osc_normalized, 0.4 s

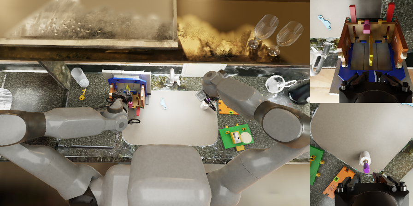R 454 -306 165, 15 -21 -97, 79 61 0, 31. L 458 132 257, 70 -3 -71, 3 100 -1, 17. Camera 50 -5 1217, 33 -1 -94, 1 -100 1

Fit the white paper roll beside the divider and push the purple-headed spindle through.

[0.000, 0.000, 0.000, 0.000, 0.000, 0.000, 0.32, -0.217, -0.144, -0.050, -0.407, 0.236, 0.214, 0.64]
